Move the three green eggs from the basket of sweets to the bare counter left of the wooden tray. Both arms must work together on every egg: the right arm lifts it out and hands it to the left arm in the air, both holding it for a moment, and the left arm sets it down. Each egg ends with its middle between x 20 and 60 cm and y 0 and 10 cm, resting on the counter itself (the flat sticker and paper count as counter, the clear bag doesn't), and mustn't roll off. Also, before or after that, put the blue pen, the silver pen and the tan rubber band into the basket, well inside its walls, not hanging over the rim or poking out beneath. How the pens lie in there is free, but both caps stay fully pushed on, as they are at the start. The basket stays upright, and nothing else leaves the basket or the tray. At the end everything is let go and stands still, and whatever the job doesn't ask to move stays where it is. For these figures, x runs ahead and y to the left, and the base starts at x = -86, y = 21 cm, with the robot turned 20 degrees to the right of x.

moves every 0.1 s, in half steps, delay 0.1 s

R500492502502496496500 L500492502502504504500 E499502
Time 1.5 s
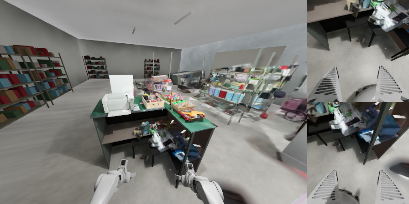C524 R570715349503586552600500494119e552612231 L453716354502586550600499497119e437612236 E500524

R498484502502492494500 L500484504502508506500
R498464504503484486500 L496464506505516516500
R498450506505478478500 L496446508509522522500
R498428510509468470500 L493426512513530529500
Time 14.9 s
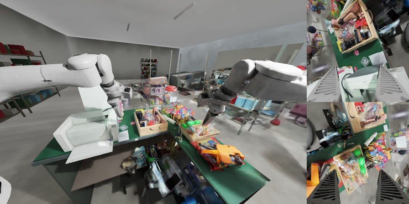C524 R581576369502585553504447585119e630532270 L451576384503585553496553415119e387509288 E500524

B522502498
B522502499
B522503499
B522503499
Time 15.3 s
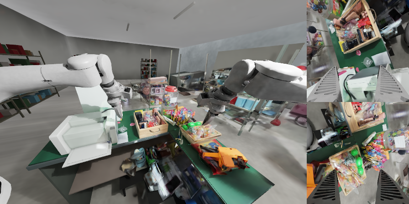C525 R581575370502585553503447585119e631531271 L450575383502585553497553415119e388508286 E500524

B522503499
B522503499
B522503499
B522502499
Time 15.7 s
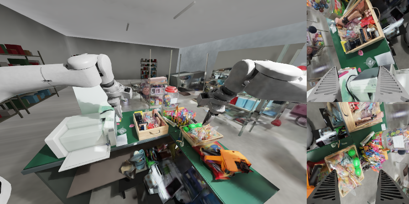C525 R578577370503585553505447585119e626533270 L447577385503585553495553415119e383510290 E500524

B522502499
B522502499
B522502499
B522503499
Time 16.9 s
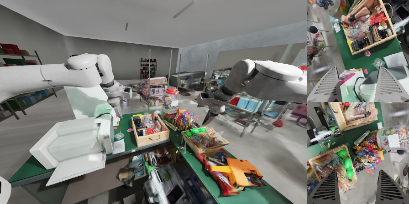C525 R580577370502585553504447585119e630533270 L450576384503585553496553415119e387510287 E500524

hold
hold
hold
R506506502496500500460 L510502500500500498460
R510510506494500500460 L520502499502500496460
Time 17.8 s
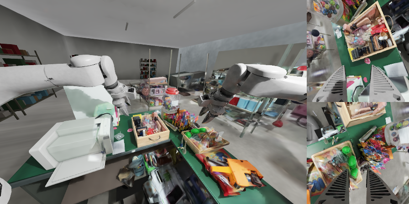C525 R586586371502592539505461592050e629530273 L461577384512584553502554416075e388511291 E500524

R556538539468498502500 L626520492497500470500
R556542537468498500500 L628534490494500468500
R546536534472496499500 L630540488494500468500
R535528530478496499500 L628526492496498468500e530530541
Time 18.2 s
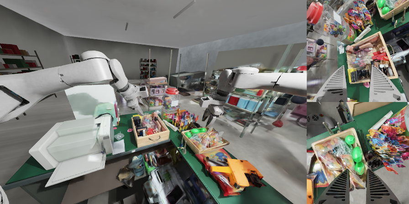C525 R598598376500599515505485599049e623522283 L486578383530579554514552416075e393518299 E500524

R521516521486498499500 L630514496500498468500
R511510514492498500500 L630516496498500468500
R502504506 L608528489495502474500
Re490476506 L590528488495502480500
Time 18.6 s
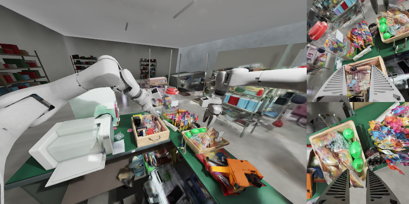C525 R603601380500600506504494600049e618517291 L511579383546570555527548416075e399527307 E500524

R498504496e490472502 L562518489497502486500e515518513
R496486510 L542514490498502490500e504494504
R496492508 L514494505
L504496502
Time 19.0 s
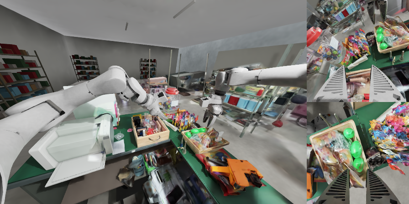C525 R603602379500600505504495600049e617514291 L522582382553566553530544415075e403532310 E500524

hold
hold
hold
hold
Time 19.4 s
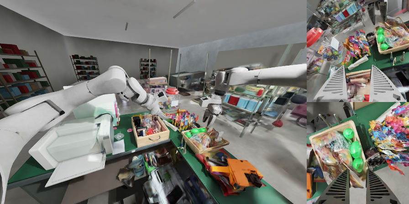C525 R603602379500600505504495600049e616514291 L522582382553566553530544416075e403532310 E500524

hold
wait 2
R498510502
R498522502500498498500
R496548500498496498500
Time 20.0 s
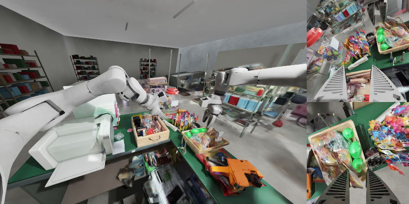C525 R603603380500600506504494600049e616514291 L522582382553566553530544416075e403532310 E500524

R496566500e493506512
R500562498e492502510
R498542502
R498530500
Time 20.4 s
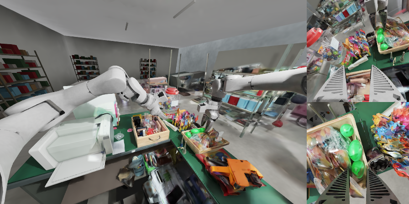C525 R602613381500600505502495600049e615515293 L522582382553566553530544416075e403532310 E500524

R500526496
R500516496498498500495
R500512496498498500495e492488504
R500508496498500500492e492482504
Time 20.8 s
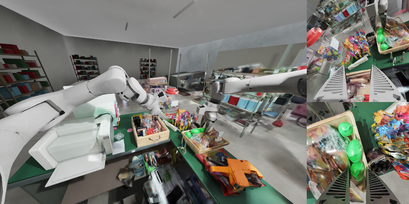C525 R602617381500600505502495600046e615516294 L522582382553566553530544416075e403532310 E500524

R498498502500500500492
R498498502500500500492
R500500500500500500492
R502500500500500500495
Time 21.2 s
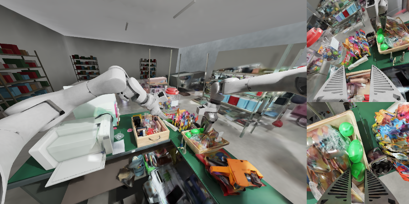C525 R602617380500600504502496600037e614514294 L522582382553566553530544416075e403532310 E500524

R502500500500500500495
R500500500500500500506
R500488500
R500476500
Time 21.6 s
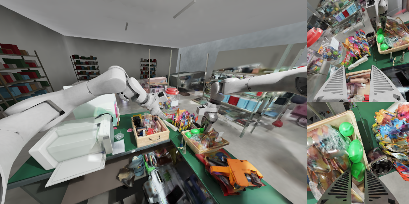C525 R602617380500600504502496600037e614514294 L522582382553566553530544416075e402531310 E500524

R500444500 Le494472496
R500418500 Le494464494
R494400502 L495482512
R488392503502502502500e486444493 L496498502
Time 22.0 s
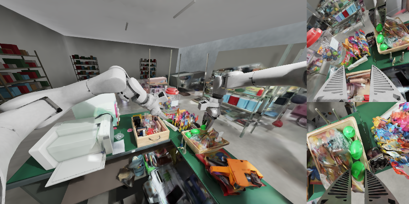C525 R602606379500600503502497600037e614510293 L523581382554565553530544416075e402528309 E500524

R464416506500514510500e478452503 L498506500
R446442511497520514500 L498506500e496462494
R424474510493532520500 Le496456492
R402494513491540526500 L498480510
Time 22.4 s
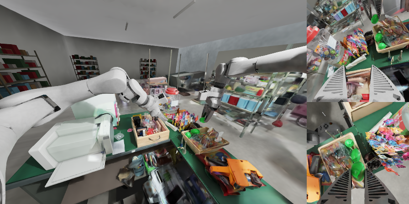C525 R594591380492600503513498599037e610503294 L523583381553566553530544415075e402526309 E500524

R396504509489542531500
R392506509489544531500 L498508496
R392506511487546531500e479510523 L498508496e498470494
R392506509487544531500 Le498468494
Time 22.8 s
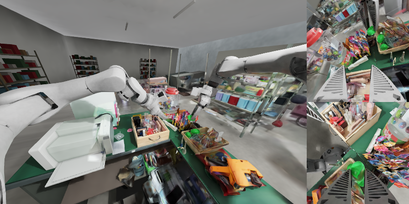C525 R572590383470596502542511590037e606505299 L522583381553566553530544415075e401523308 E500524

R394504511489544529500 L500484506
R392504507487544531500
R398506505487544531500 L500506498
R400510505487542531500 L500506498
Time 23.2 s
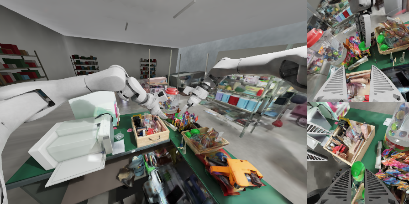C525 R548589387451587509564529572037e604509302 L522581382553566553530544416075e401520308 E500524

R418510500487536525500e518546499 Le500476496
R434510497489530521500e518542497 Le500476496
R460514494491520514500 L500486506
R476510495494510508500
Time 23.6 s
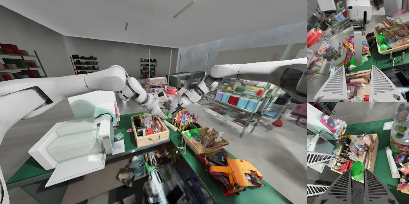C525 R532589388440578517573544553037e607515301 L523581382554565554530544416075e401517307 E500524

R484502499498504504500 L498508498
R492500498 L498506498
R496498498
R496498500
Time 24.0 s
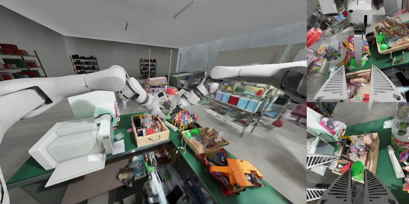C525 R530590388439577518573546550037e608517301 L522582382553566553530544415075e401517307 E500524

R494498500
R494498500
hold
hold
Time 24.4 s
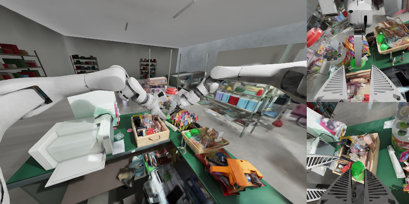C525 R530590388439577518573547550037e608517301 L522582382553566553530544415075e401517307 E500524

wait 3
L504508506
L509516512
L517528521
L525538527
L529538525
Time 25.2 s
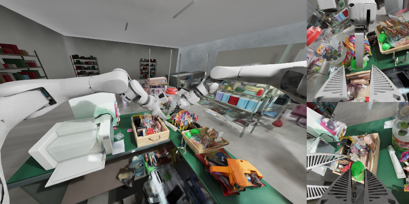C525 R530590388439577518573547550037e608517301 L524585385553566554531544416075e403518309 E500524

L529536523
L523528517
L518520509
L512512503498502500495
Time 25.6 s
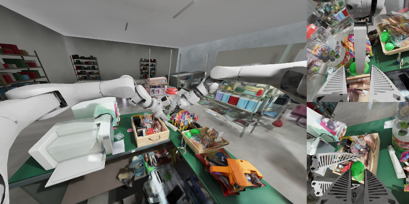C525 R530590388439577518573547550037e608517301 L529591390553566554531544416075e408521313 E500524

L506506502500502500495
L502502502500502500492
L502502500500500500492
L500502502500500500492
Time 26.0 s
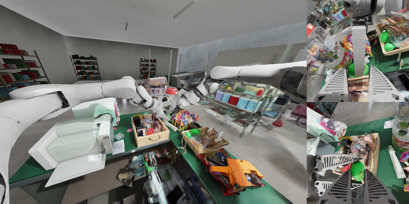C525 R529590388439577518573547550037e608517301 L530592390554566553530543415065e409522314 E500524

L500502498500500500492
L500502500500500502492
L500500502500500500492
L500500502500500500492
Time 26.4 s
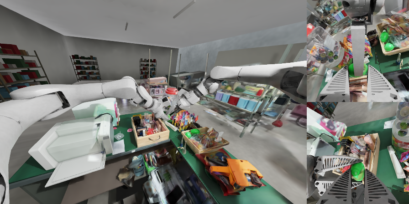C525 R530590388439577518573547550037e608517301 L530592390554566553530543415056e409522314 E500524

L498500500500500500495
L498500500500500500506
hold
hold
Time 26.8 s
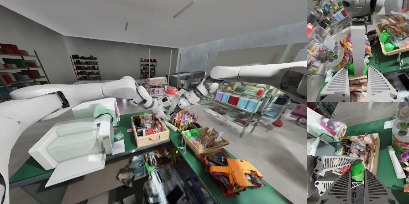C525 R529590388439577518573547550037e608517301 L530592390554566552530543415056e409522314 E500524

hold
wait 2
R502500500500500500523
R502500500500500500523
R502500500500500500514
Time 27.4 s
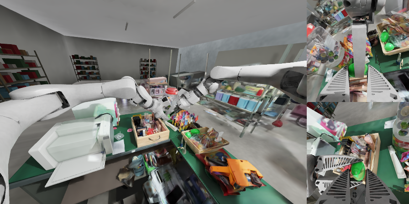C525 R529590388438577518573547550051e608517301 L530592390554566553530543415056e409522314 E500524

hold
hold
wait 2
R508492500
R514484497
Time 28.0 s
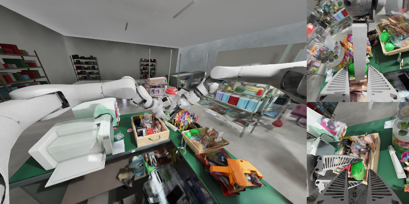C525 R530590387438577517573547550058e608516301 L530592390554566553530543415056e409522314 E500524

R530464495 L492500496498500502500
R544448492502500498500 L482500495498498504500
R552462492506492490495 L459498486494496510500
R554484491509484484495 L439496481491494514500
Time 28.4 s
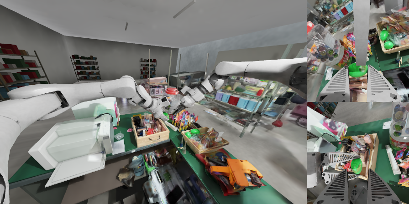C525 R536584385439578517573546551058e610514299 L527593389551568552530543415056e408520313 E500524

R559510487513472477494 L413492476487490521500
R563522487517464471500 L395492471483488525500
R567528487520460467500 L383488472483488527500
R569528487522456465500 L378486470481488529500e495428474
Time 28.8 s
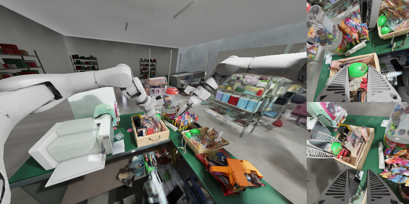C525 R550587382452587513567526570052e611510296 L509593383537580547529538412056e406512310 E500524

R571528485520454465500 L376488470481488529500e502412468
R569526485520456465500 L381474476485488527500
R569526485522456465500 L383470474485488527500
R569526485522454465500 L385470473485488527500
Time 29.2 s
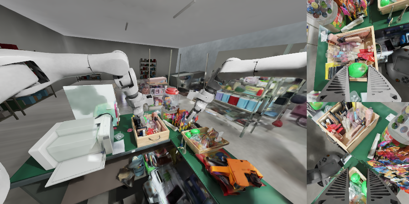C525 R566595379473595514544499590052e615507291 L483595374515593535529529409056e407498305 E500524

R565526485520456465500 L397478481487490523500
R561524485518458467500 L407492486485490521500
R552518490517466473500e528514459 L429534489481492513500e530474501
R540512492515472479500e526518463 L452560498480496507500
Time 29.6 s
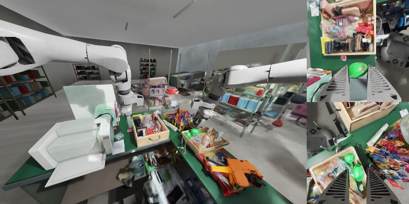C525 R581602376493597522512479597052e620506282 L461597368497598521532521408056e412486300 E500524

R524512491507482488500 L480586505480500499500
R514506495506488494500 L496610506480500493500
R506500502504494496500 L502604504482500493500
L502588502484500495500e532534539
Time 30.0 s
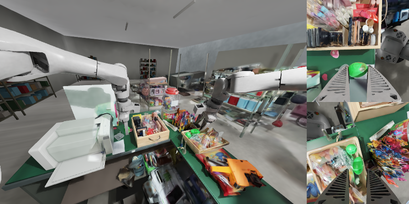C525 R587604374499596527498473596052e624509277 L456615369497600507534508406056e416490306 E500524

R498498504 L502558502488502497500e529518525
R500498502 L508532502494502496500
L504514502
L500506502
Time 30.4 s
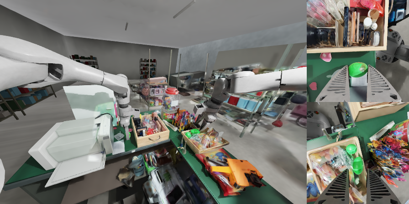C525 R586604374499596527498473596052e624509277 L456625369500600500534500406056e420494311 E500524

hold
hold
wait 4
R500512504 L500510500
R500524508 L500520500
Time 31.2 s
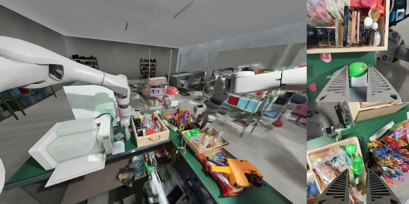C525 R587604375499596528498472596052e624509277 L456626369500600500533500406056e421495312 E500524

R498546510 L500536500
R497560512 L502550500
R494558510 L504546498
R494548506 L504536496
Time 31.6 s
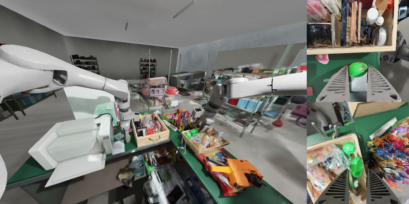C525 R587612378500596528498472596052e623511280 L455633370499600501533501406056e421499314 E500524

R492534504 L504524498
R492522502 L504516498
R494514498498500502495 L504508498498500498516
R494508498498500502495 L506502498500500498516
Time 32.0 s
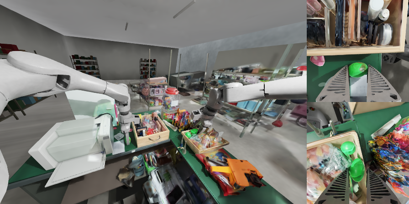C525 R587618379500596528498472596050e622513282 L456638370499600500533500406058e421502315 E500524

R494506498498500502492 L502502500500500500510
R494504498498498502492 Le508494502
R494504498498498502492
R494502498500500500492 L506494504
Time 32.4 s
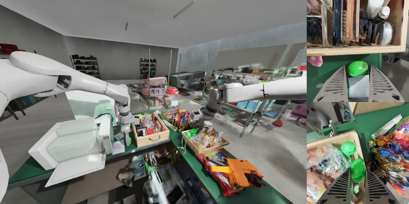C525 R587619379499596527498473596039e622514282 L455639369499600499533500406070e422502315 E500524

R496502498500500500492 L502496502
R496500498500500502495
R498500500500500502495
R498500500500500500506
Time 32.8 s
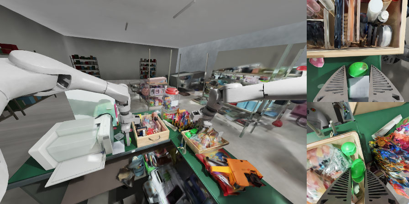C525 R587619379499596527498473596038e622514282 L456638369500600500533500406070e422501315 E500524

hold
hold
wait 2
R500490500 L500490500
R500478500 L500478500
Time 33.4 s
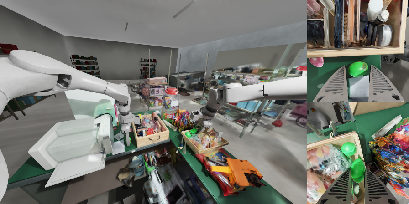C525 R587619379499596527498473596038e622513282 L456638370500600500533500406070e422501315 E500524

R500446496 L502448496
R502420494 L498426496502500502500
R501402488502502502500 L498396496510500504500
R501396482 L500374494518498505500
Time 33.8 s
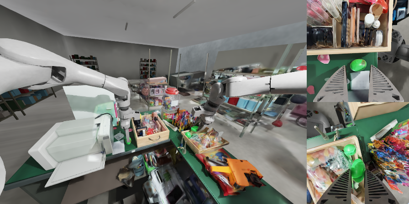C525 R586608376498596526497474596038e622510280 L456627369499600501533502406070e421494311 E500524

R488416491496512508500 L502362498524500507500
R472438499493520514500 L504362496526500507500
R453466514489530523500e480498537 L526384501526502501517
R435490519485536529500 L544406508526504495517e490452448
